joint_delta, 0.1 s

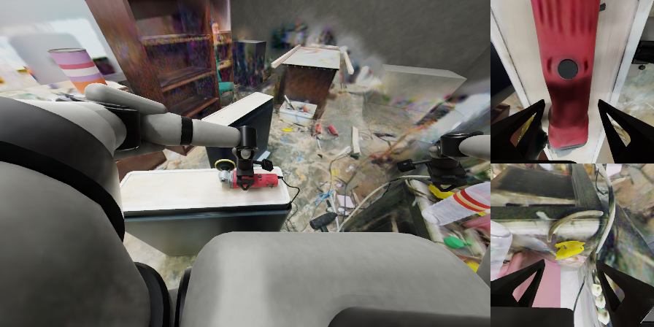R joints -58 68 -68 -56 -21 16 -63, 386 -692 789, -17 -54 -82, 90 -43 9, 89. L joints -72 30 -85 -103 25 60 -42, 431 57 724, -1 0 -100, -100 -2 1, 89. Torso joints 478. Base. Camera 63 61 1202, 70 -1 -71, 0 -100 1

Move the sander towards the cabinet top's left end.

R494504494491502504496501 L504497500504498498502501 B500500500
